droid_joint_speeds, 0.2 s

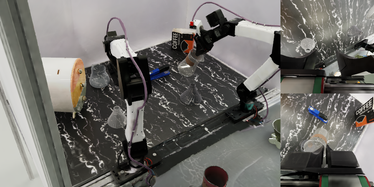R joints 7 65 56 -35 -10 -18, 306 -249 196, 69 25 -68, 45 -88 13, 6. L joints -16 88 79 -58 20 -7, 288 156 182, 25 -43 -87, -28 -89 36, 66. Camera -616 690 938, 66 -43 -62, -54 -84 0

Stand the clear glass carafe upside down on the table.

[0.10, -0.34, -0.37, 0.55, 0.03, 0.01, 1.00, -0.07, 0.09, 0.12, 0.16, 0.40, -0.34, 0.19]
